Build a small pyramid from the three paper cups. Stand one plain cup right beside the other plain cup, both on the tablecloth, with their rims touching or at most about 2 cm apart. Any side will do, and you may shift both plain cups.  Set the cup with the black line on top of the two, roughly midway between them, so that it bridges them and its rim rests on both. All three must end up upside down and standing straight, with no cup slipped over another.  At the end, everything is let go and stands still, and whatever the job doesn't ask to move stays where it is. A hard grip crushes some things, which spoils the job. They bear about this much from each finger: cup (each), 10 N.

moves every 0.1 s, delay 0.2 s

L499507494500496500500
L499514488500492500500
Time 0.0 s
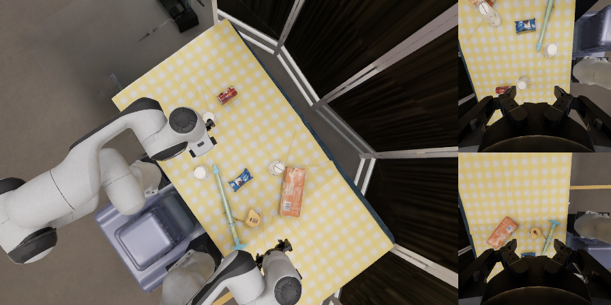C587 R535749173502600499416501445085e434666110 L469750278499600499415499448085e367667216

L498524477500487500500
L498529473500483499500
L496535467501480499500
L496539465501478499500
L496541462501478500500
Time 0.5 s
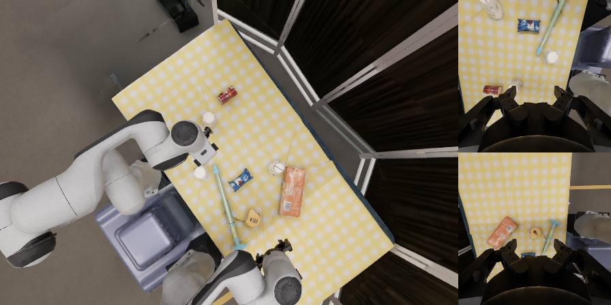C587 R535749173502600499416501445085e434666110 L468760268499600498429498430085e365668213

L498541463500478500500
L498541465500477500500
L498542466501477499500
L499539472501480499500
L499536478501483500500
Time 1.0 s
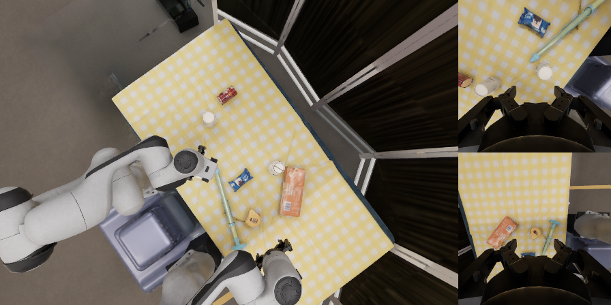C587 R535749173502600499416501445085e434666110 L465781250499600498464498407085e365672207

L499530486500485500500e527540424
L499531486500487500500e522531449
L501520493501492499500e513517474
L502510497500496499500
L502503499
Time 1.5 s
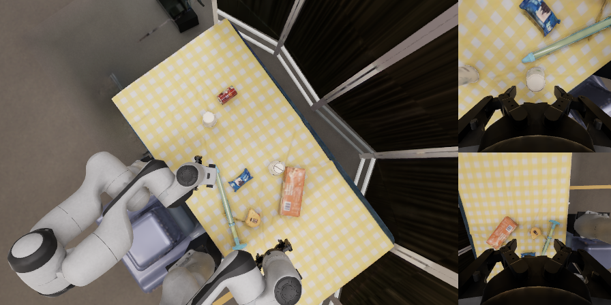C587 R535749173502600499416501445085e434666110 L464795241500600499488499401085e374682183

L500502500
hold
Le501497503
Le501494506
Le502493507
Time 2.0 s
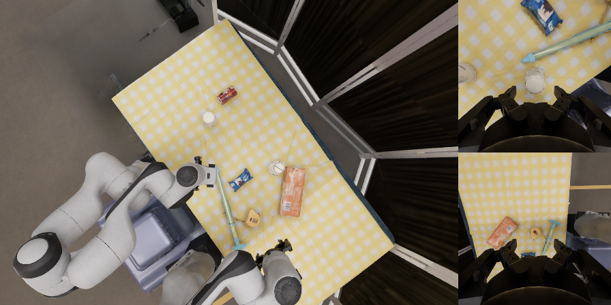C587 R535749173502600499416501445085e434666110 L464798241500600499491499400085e375685180

Le502493507
Re500500500 L501500500500500500475e502494505
Re500500500 L501500500500500500475e502491508
L500500500500500501478
L499500500500500501487e500495506
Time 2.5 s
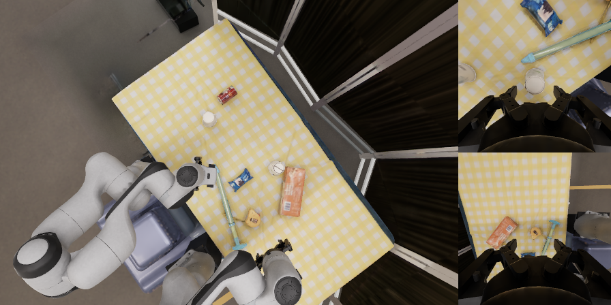C587 R535749173502600499416501445085e434666110 L465798241501600499491499400077e376684180

Le499496505
hold
hold
hold
hold
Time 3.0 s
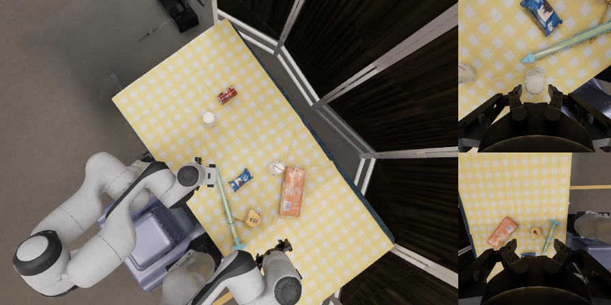C587 R535749173502600499416501445085e434666110 L465798241500600499491499400060e376683181

L500502500501500505500
L500504501502500511500
L502508500501500514500
L503511502501500513500
L500518501501500508500
L501522500501500504500
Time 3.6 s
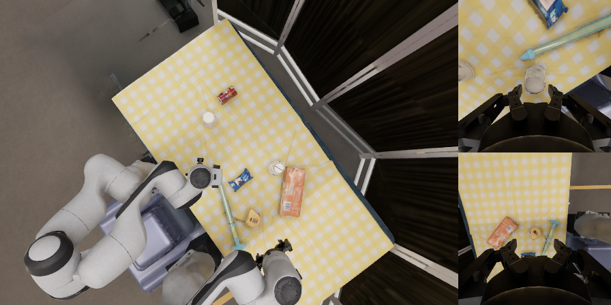C587 R535749173502600499416501445085e434666110 L464800241486599501491500400060e386679182

L500521500e525498501
L501518500e523500500
L502512500
L501509499
L501505500
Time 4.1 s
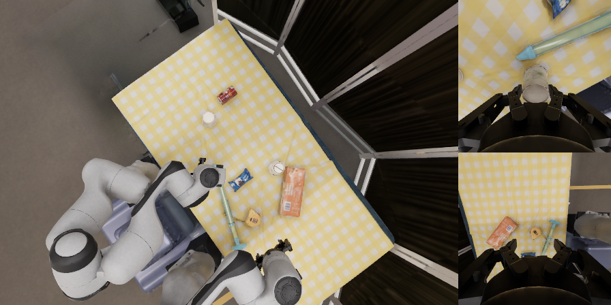C587 R535749173502600499416501445085e434666110 L464809241480598502491500400060e400676184

L501502501
hold
hold
hold
hold
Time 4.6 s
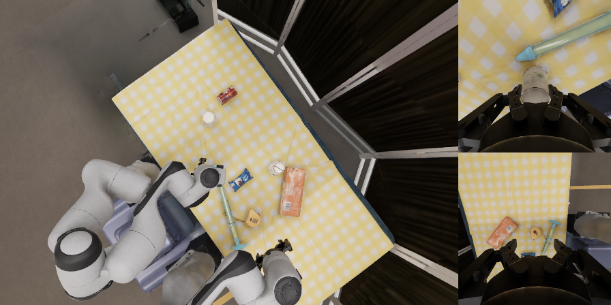C587 R535749173502600499416501445085e434666110 L464811241480598502491500400060e403676185

L500506499
L500510499
L501511500
L501509501
L501507501
L500505501
L500496501501497499500
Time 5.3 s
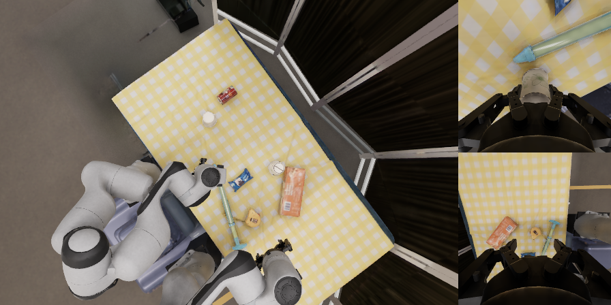C587 R535749173502600499416501445085e434666110 L464814241479598501491499400060e406675186

L499488501501494499500
L499476500501492499500e468512483
L498470499501491499500e461517479
L499474499501492499500
L497482500501494499500
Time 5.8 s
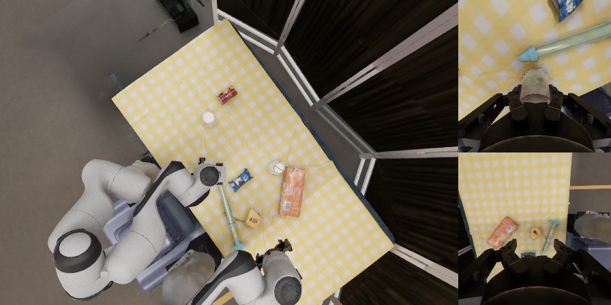C587 R535749173502600499416501445085e434666110 L465810241481598500499500400060e402676184

L498492501
L499497501
hold
hold
hold
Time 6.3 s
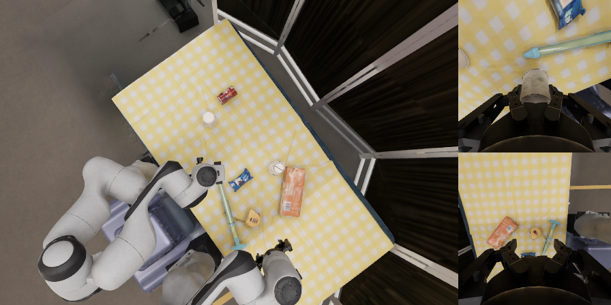C587 R535749173502600499416501445085e434666110 L465802241483598500508501400060e393681179

L500496506500496500500
L500493511501491499500
L500493523501485498500
L500497529502482497500
L501502537502478496500
L503505540502475496500
L503507540502474496500
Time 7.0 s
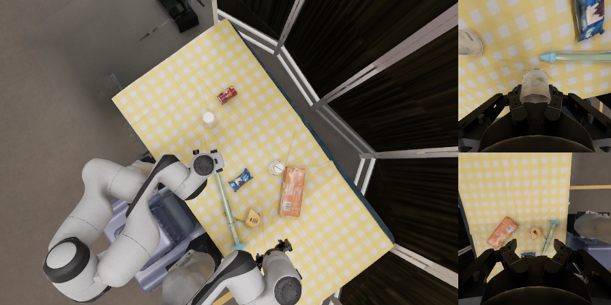C587 R535749173502600499416501445085e434666110 L465800249485599499528503404060e397682178

L504507540502475496500e546497512
L504507540502475496500e544499514
L503508540502475496500
L504507535502478496500
L503506530502481497500
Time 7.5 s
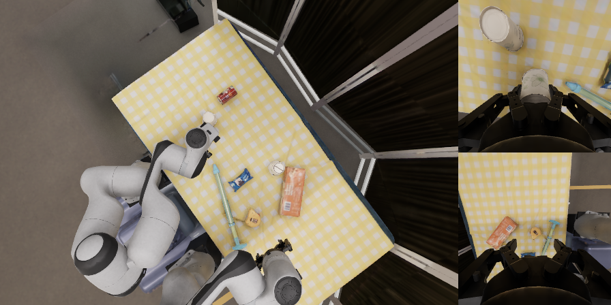C587 R535749173502600499416501445085e434666110 L465803273495600498573503432060e420680184

L503505521502486498500
L503504517501490498500
L502503510500493498500
L501501507500496499500
L501501502
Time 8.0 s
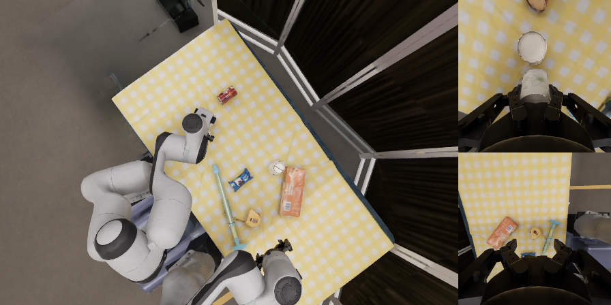C587 R535749173502600499416501445085e434666110 L466806285499600500589501454060e433679192

hold
Le502504496
Le502503496
hold
hold
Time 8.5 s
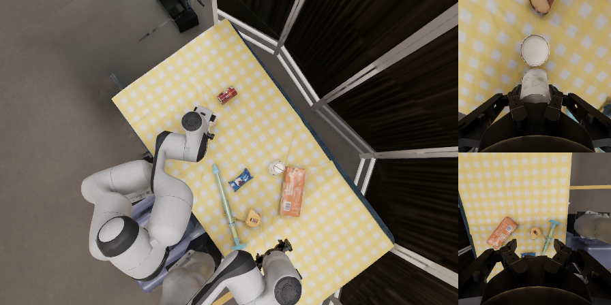C587 R535749173502600499416501445085e434666110 L466806287500600500591500458060e434679194

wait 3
L500502499495500502500
L499505499489500505500
L499508501487500506500
L501509503488500506500
L500511499493500504500
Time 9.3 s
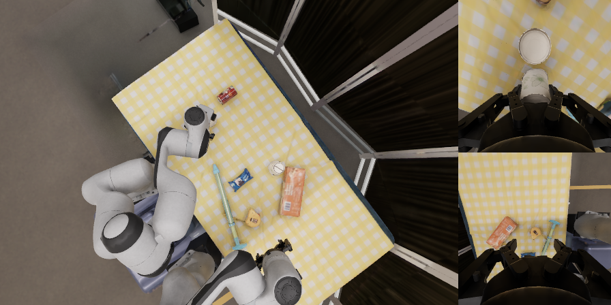C587 R535749173502600499416501445085e434666110 L466808286496599490591499458060e438679197

L501510499497500502500
L500508499
L500507500
L500505501
L501504500
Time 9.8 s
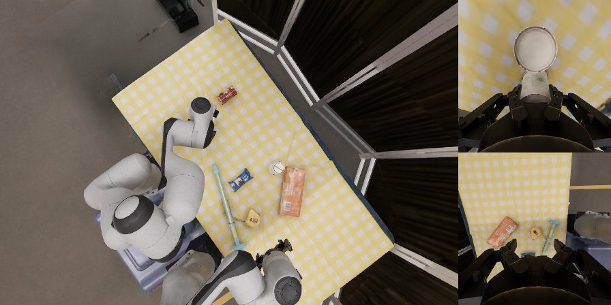C587 R535749173502600499416501445085e434666110 L466812286492598481591499458060e445678207

L501502500
hold
hold
hold
hold
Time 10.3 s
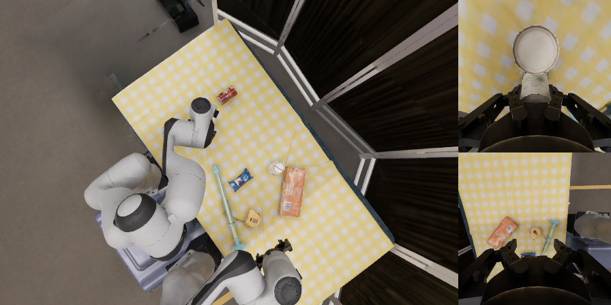C587 R535749173502600499416501445085e434666110 L466813286492598481591499458060e446679208

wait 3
L500500500501500501525
L500500500501500501525
L500491499500502500522
L499483500500504499513
L499469500501508499500
L499463498501511499500
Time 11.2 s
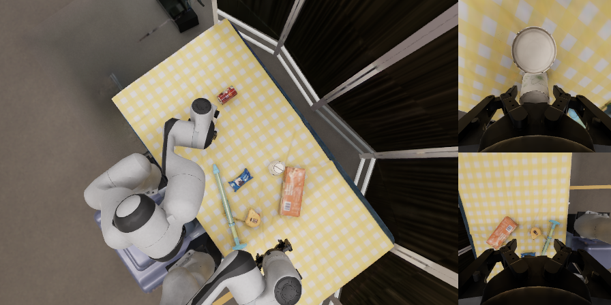C587 R535749173502600499416501445085e434666110 L466813286491598482590500457081e445678208

L515460491501513498500
L529462486502515497500
L545477480502516498500
L550492477502516498500
L552503477501516498500
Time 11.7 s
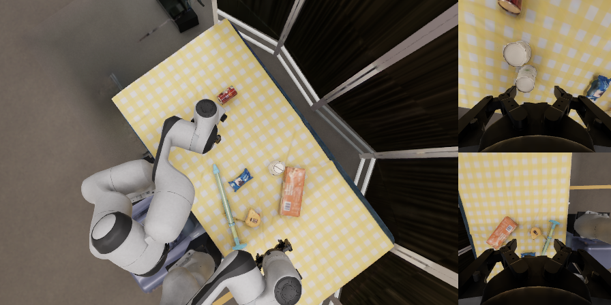C587 R535749173502600499416501445085e434666110 L475794283492599486577497436085e434676197

L554504479502516497500
L554504479502515497500
L554504479502516497500
L554504478501516497500
L554504479501516497500
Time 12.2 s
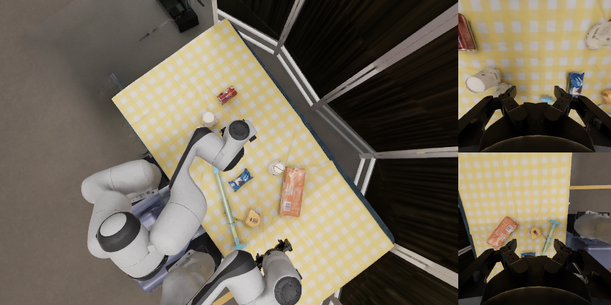C587 R535749173502600499416501445085e434666110 L502795270493599493554497416085e435678196

L554504479501516498500
L554504479502515498500
L554504478502516498500
L553505478502516498500
L547504481501514498500
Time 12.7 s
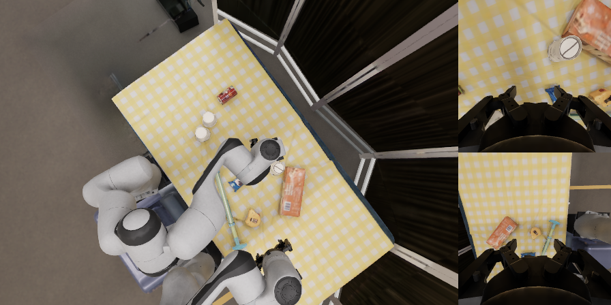C587 R535749173502600499416501445085e434666110 L530796258497600497526498403085e444683197

L541504484501512499500
L530503488501509499500
L524503491501506499500
L514502494500504500500
L510501496500503500500
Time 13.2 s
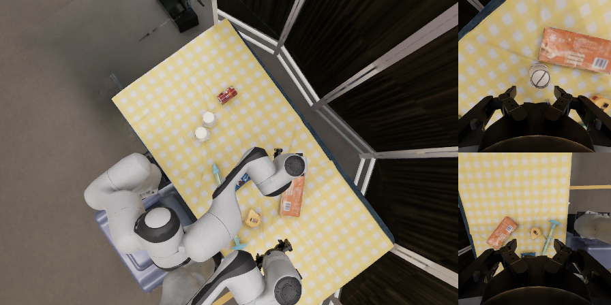C587 R535749173502600499416501445085e434666110 L551798249500600500504500400085e452691197

L504501499
L501502500
hold
hold
hold
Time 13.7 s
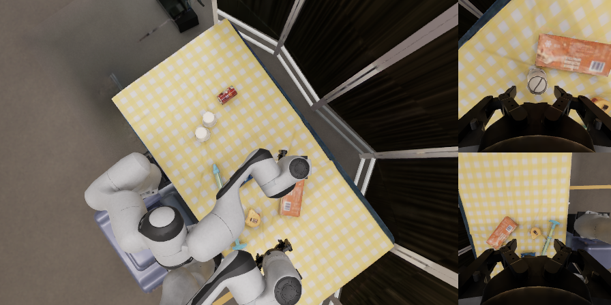C587 R535749173502600499416501445085e434666110 L555798248501600500500500400085e454693197

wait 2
L500508497500500500475
L500516494500500500475
L500523496500500500478
L501524499500500500488
L501518501
